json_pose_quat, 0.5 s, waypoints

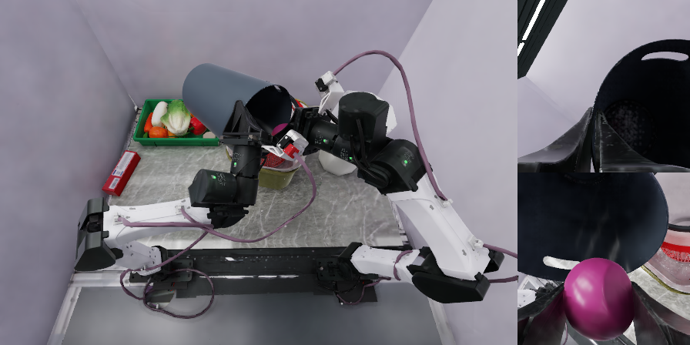R 238 -70 430, 70 64 -33, 50 -76 -41, 61. L 241 29 516, 86 -16 48, 29 -63 -72, 5. Camera -124 6 864, 51 -2 -86, -1 -100 2
{"right": {"position": [0.238, -0.070, 0.430], "rotation": [0.326, -0.807, -0.118, -0.478], "gripper": 0.061}, "left": {"position": [0.241, 0.029, 0.516], "rotation": [0.331, -0.429, 0.277, -0.794], "gripper": 0.005}}

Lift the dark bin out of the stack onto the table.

{"right": {"position": [0.279, -0.026, 0.412], "rotation": [0.324, -0.805, -0.112, -0.483], "gripper": 0.021}, "left": {"gripper": 0.000}}
